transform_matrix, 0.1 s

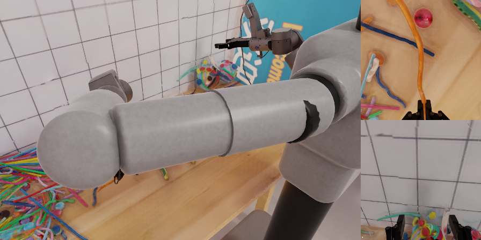R 574 -238 254, 95 13 -28, 13 -99 0, 70. L 360 399 70, -4 8 -100, -90 -44 0, 3. Camera -137 569 645, 62 -50 -60, -63 -78 0
right matrix: 0.276 0.130 0.952 0.574 0.032 -0.991 0.126 -0.238 0.961 -0.005 -0.278 0.254; gripper: 0.070
left matrix: 0.439 -0.898 -0.039 0.360 -0.894 -0.441 0.081 0.399 -0.089 -0.001 -0.996 0.070; gripper: 0.003

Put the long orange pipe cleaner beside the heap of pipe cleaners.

left matrix: 0.574 -0.818 -0.051 0.308 -0.814 -0.576 0.074 0.424 -0.090 -0.001 -0.996 0.064; gripper: 0.000
